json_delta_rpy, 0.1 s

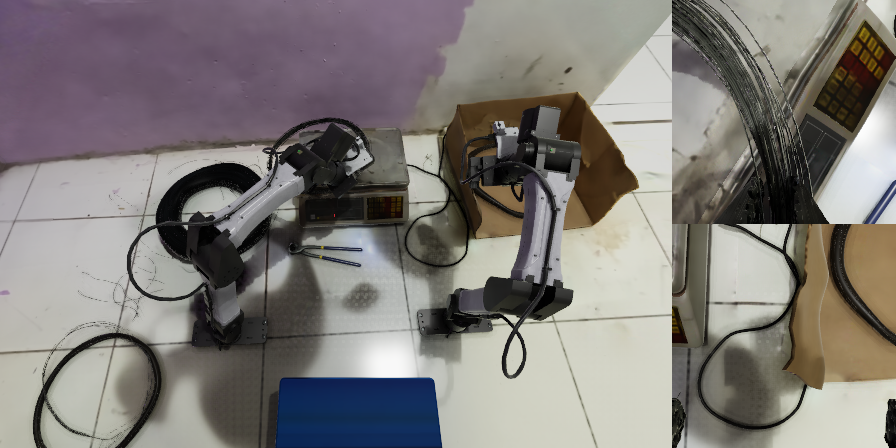R 276 -357 312, 48 -1 -88, 0 -100 1, 94. L 339 -28 231, 41 -41 -81, -85 -51 -17, 15. Camera -193 32 992, 46 -2 -89, -5 -100 0

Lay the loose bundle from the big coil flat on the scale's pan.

{"left": {"position": {"x": 4.4, "y": -12.6, "z": -0.2}, "rotation": {"roll": 0.3, "pitch": -0.4, "yaw": -0.4}, "grip": 0.00}}
